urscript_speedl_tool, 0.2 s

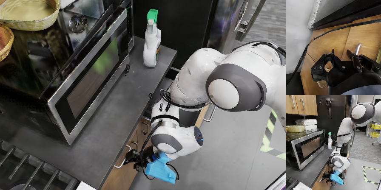R -52 1109 397, -70 72 -3, -72 -69 6, 56. Camera 964, 0 83 55, 100 0 0

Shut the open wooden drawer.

speedl(in_tool([-0.008, 0.012, 0.013, 0.00, 0.00, 0.00]), a=5)
rq_move(97)
